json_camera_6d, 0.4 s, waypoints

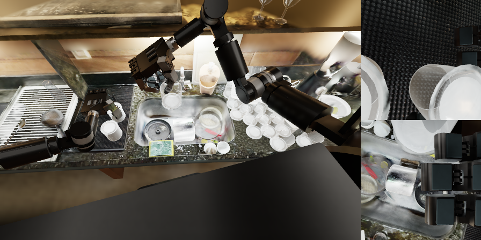R -65 -111 618, 44 50 75, 85 5 -53, 0, tips -114 -75 122, -86 -81 108, -54 -87 105, -34 -107 98. L -359 -40 859, 12 61 78, -74 -47 48, 56, tips -108 55 138, -132 140 131, -94 144 133, -66 158 127. Base. Head -14 57. Camera 767, 0 -54 -84
{"right": {"position": [-0.065, -0.111, 0.618], "rotation": [0.306, -0.862, 0.404, 0.846, 0.052, -0.530], "gripper": 0.000, "thumb": [-0.114, -0.075, 0.122], "index": [-0.086, -0.081, 0.108], "middle": [-0.054, -0.087, 0.105], "ring": [-0.034, -0.107, 0.098]}, "left": {"position": [-0.359, -0.040, 0.859], "rotation": [-0.663, 0.637, -0.395, -0.739, -0.470, 0.482], "gripper": 0.056, "thumb": [-0.108, 0.055, 0.138], "index": [-0.132, 0.140, 0.131], "middle": [-0.094, 0.144, 0.133], "ring": [-0.066, 0.158, 0.127]}, "base": [0.000, 0.000, 0.000], "head": [-0.248, 0.999]}

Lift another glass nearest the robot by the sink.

{"right": {"position": [-0.065, -0.111, 0.618], "rotation": [0.309, -0.861, 0.405, 0.849, 0.057, -0.526], "gripper": 0.000, "thumb": [-0.114, -0.075, 0.122], "index": [-0.087, -0.082, 0.108], "middle": [-0.054, -0.087, 0.104], "ring": [-0.034, -0.106, 0.098]}, "left": {"position": [-0.359, -0.037, 0.860], "rotation": [-0.662, 0.630, -0.406, -0.741, -0.469, 0.481], "gripper": 0.100, "thumb": [-0.110, 0.049, 0.141], "index": [-0.150, 0.162, 0.135], "middle": [-0.124, 0.182, 0.133], "ring": [-0.096, 0.199, 0.126]}, "base": [0.000, 0.000, 0.000], "head": [-0.244, 0.983]}
